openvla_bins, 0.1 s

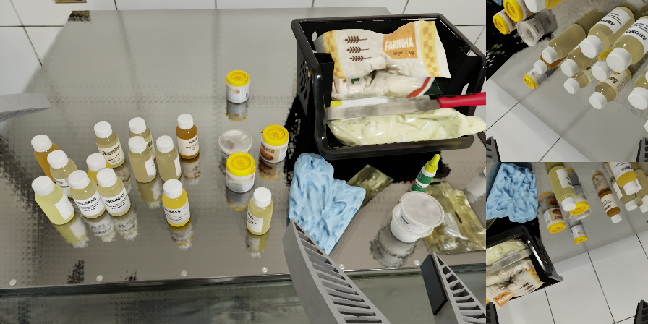R 99 73 275, -9 -44 89, -94 -25 -22, 119. L -297 -44 443, 38 -23 90, -78 44 44, 119. Camera 547, 4 -66 -75

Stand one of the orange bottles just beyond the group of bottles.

128 128 128 128 128 128 252 134 128 137 126 124 135 252
